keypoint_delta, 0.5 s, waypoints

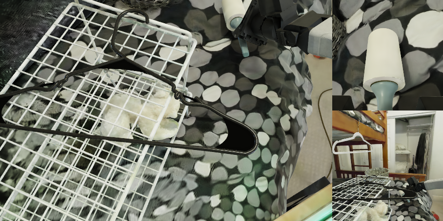R 206 687 554, -21 65 73, 91 40 -10, 20. Camera 1074, 0 91 42, 100 0 0

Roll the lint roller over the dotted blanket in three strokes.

R588510490513517488478500493
